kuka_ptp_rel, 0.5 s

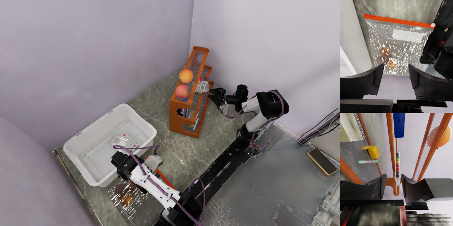R joints -30 80 14 55 -68 -98, 329 -330 161, 79 61 -7, 8 1 100, 46. L joints 8 73 64 -83 17 93, 191 317 155, 3 -30 -95, -100 -10 0, 73. Camera -76 389 1049, 43 -39 -81, -68 -74 0

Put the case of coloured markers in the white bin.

R: PTP_REL {A1 0.45, A2 -0.45, A3 0.35, A4 -1.35, A5 -0.16, A6 -0.44}
R: GRIP(0.0)
L: GRIP(73.7)
